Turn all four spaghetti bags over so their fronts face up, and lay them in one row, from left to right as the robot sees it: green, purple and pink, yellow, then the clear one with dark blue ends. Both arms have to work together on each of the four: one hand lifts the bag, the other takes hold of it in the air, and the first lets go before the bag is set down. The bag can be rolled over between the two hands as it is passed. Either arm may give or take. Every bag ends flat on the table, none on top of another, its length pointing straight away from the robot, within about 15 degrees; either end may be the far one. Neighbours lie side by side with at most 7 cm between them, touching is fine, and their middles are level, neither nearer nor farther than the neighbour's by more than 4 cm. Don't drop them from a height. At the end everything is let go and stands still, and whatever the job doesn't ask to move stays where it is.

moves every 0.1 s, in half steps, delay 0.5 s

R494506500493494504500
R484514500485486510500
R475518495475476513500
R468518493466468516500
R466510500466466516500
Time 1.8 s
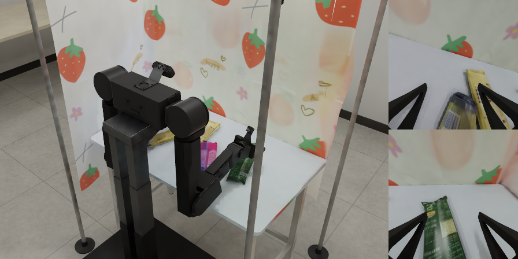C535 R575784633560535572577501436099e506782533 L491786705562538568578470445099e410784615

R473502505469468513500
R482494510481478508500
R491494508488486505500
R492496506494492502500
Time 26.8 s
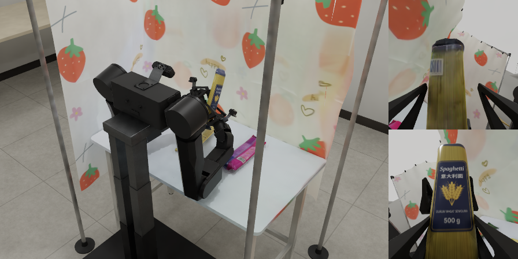C535 R523746661465449578558554561065e511783555 L524728669578443474442451435099e422778650

R508526491464524486490 L427548546498496507500
R503514495466524484490e471502490 L442546531500498506500
R500508494466524484490e477502498 L459546519500498506500
R494510492465520483490 L475542505
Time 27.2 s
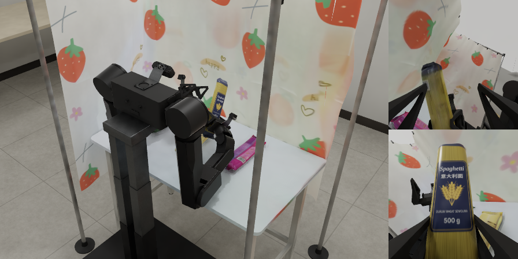C535 R525759659472480594571561535065e509784546 L511729677577442473441453434099e412776655

R489510496464518486490 L483542499497498505500
R493514498466520487490 L487534498
R494516500466520487490e495502525 L490526498
R499520496464520488490e508502525 L493518501
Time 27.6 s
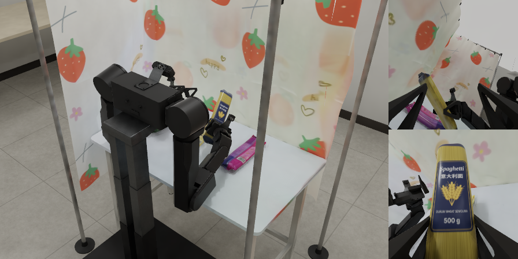C535 R530770657493518598583556496065e502784543 L498736683577443473442453434099e401773657

R499526496461516485490 L494512502
R507524499463520484490 L497512503
R506518508466520484490 L496510501
R499526517466518487490e522500554 L496510501
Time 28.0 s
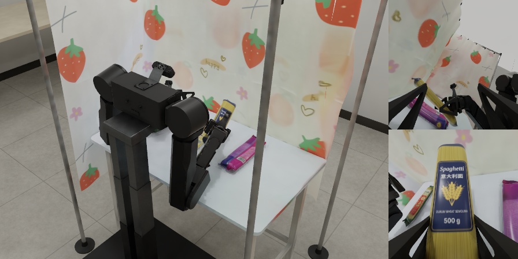C535 R532776654512547587585541466065e498784545 L496740682578443474442452434099e399773655

R499538517466518487490e531498552 L496510501
R500552518474506488490 L497508503
R502566514486504496490 L498504501
R502568509493502498490
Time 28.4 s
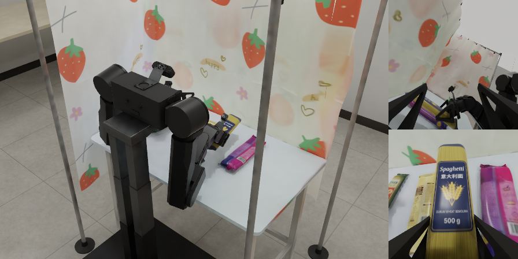C535 R534784649529567568582519446065e498785549 L496741682578443474442452434099e399773655

R498566504e525500489
R496552498e532498489
R497542497493496498490
R504516502497500500522
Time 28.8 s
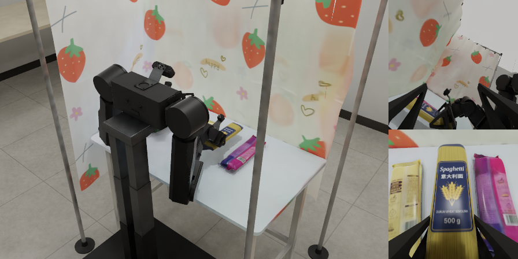C535 R534792650540576551577502436065e499785555 L495742683578443475443451434099e398773654

R501504504500500500522
R501502504500500500520
R500508503
R497510503
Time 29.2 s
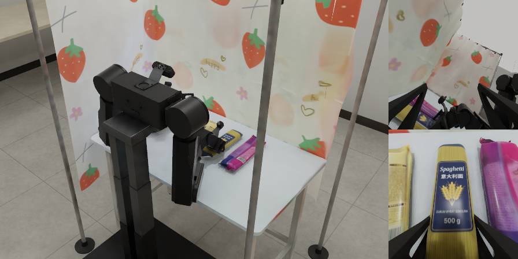C535 R534803650542577549576500435065e502784554 L495742683578443475443451434099e398773654

R498508504
R500508503
R500482503
R498464501
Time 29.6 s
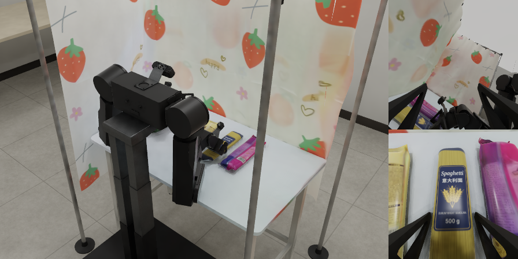C535 R534802651542576550576500435084e502784553 L495742683578443475443451434099e398773654

R500438506e531496515
R504420507505498496500e537496519
R494438526508492491515
R487470534508492491515
R458496556503490495509
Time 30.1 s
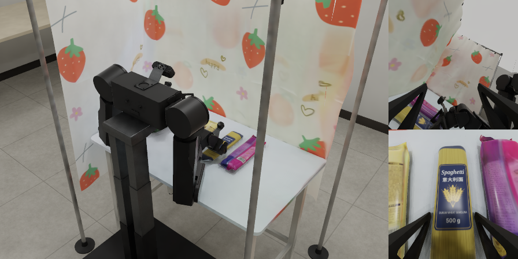C535 R533802650540579547576500435085e504784555 L495742683579443475443450434099e398773654

R445502578502490496500
R433502594503488497500e495488578
R436506591503488497500e505484577
R445514578500486494500
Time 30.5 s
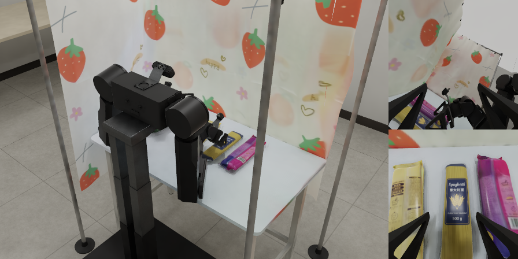C535 R532790654541575552578501438098e507784560 L495742683579443475443450434099e398773654

R447520568499490498500
R455516549500492500500
R470512533e523486533
R489510512e531490518
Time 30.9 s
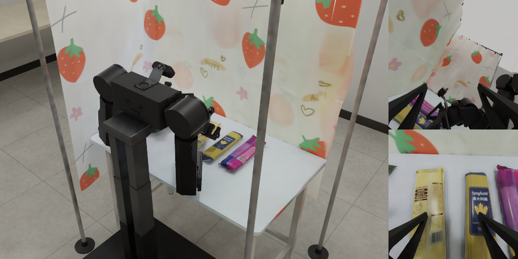C535 R521789670539571558583500444098e505782570 L495742683579443475443450434099e398773654

R501502507498494494500
R510510494
R510512494
R509508495
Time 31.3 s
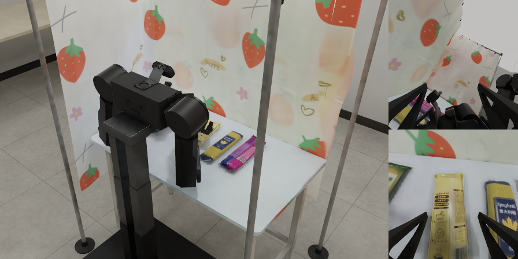C535 R514791680537571560585501447098e505780578 L495742683579443475443450434099e398773654

R506508495
R507508496
R505506496
R505506496
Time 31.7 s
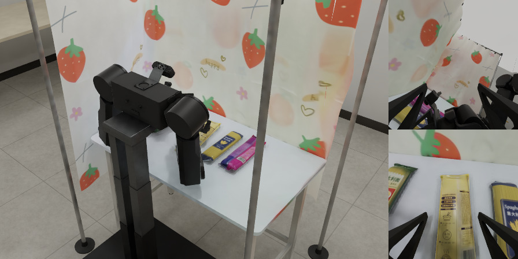C535 R512791682536570562586501449098e508779581 L495742683579443475443450434099e398773654

R503502497
hold
hold
hold
R499518498493500504500
